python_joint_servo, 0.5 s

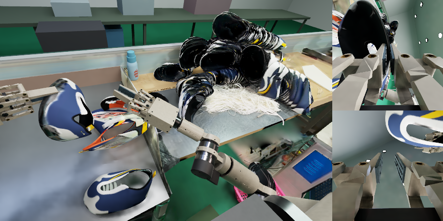R joints 130 -94 47 97 4 -12 17, 555 -92 333, 66 69 30, -74 67 6, 21. L joints -146 -75 129 -95 101 -43 136, 557 77 368, 33 -93 -12, -19 -19 96, 5. Base. Head -26 45. Camera 164 -25 631, 63 -37 -69, -43 -90 9
right.servo_j([2.272, -1.633, 0.827, 1.685, 0.078, -0.212, 0.300])
right.gripper.move(0.021)
left.servo_j([-2.540, -1.308, 2.246, -1.657, 1.763, -0.755, 2.379])
left.gripper.move(0.005)
base.move(0.000, 0.000, 0.000)
head.move(-0.450, 0.780)

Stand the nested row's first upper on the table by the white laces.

right.servo_j([2.294, -1.610, 0.792, 1.692, 0.108, -0.205, 0.120])
left.servo_j([-2.539, -1.308, 2.246, -1.657, 1.763, -0.755, 2.378])
left.gripper.move(0.000)
base.move(0.000, 0.000, -0.001)
head.move(-0.448, 0.778)
